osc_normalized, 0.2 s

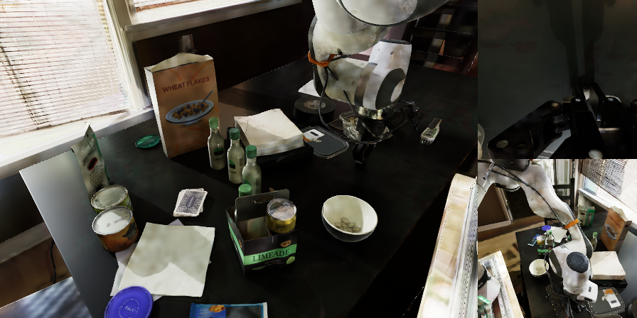R 339 -241 18, 1 0 -100, 8 100 0, 13. Camera 198 498 541, 51 -63 -59, -79 -61 -4

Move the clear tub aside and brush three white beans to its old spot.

[-0.011, 0.001, 0.000, -0.001, 0.008, 0.003, 1.00]
